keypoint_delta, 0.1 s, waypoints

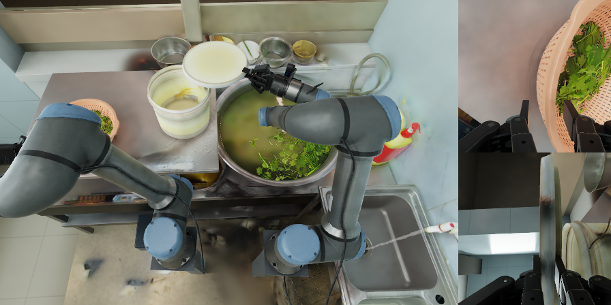R 69 719 734, -89 -2 45, -3 100 -3, 15. L -717 886 475, 35 79 50, 45 -61 65, 36. Camera 1202, 1 88 47, 100 -1 0

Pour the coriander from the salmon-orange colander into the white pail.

R501500500499514500500485501 L505520514505497501500503496
